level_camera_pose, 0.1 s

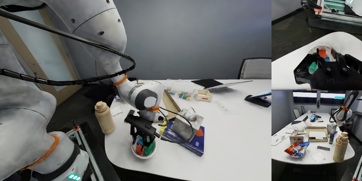R -7 479 212, -29 87 -39, -81 0 59, 51. Camera 570, -2 53 85, 100 4 0
R498620303471587461419500559051

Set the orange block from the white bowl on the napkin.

R501622304472588462419500559051
